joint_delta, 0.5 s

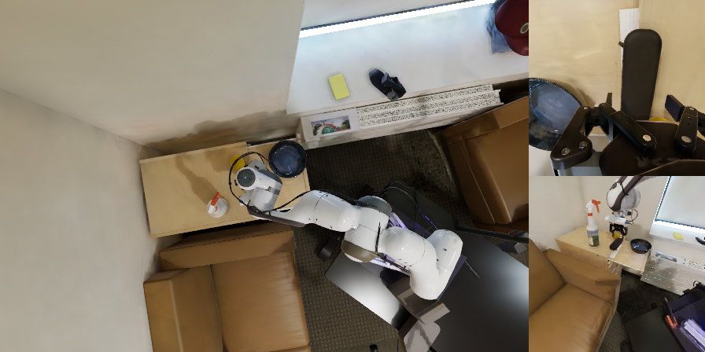R joints 9 56 3 -74 -5 130 57, 731 140 70, 0 -1 -100, 71 71 -1, 83. Camera 624 148 1579, 5 -4 -100, -81 -58 -2

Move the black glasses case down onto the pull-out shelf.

R489516512527510492488503
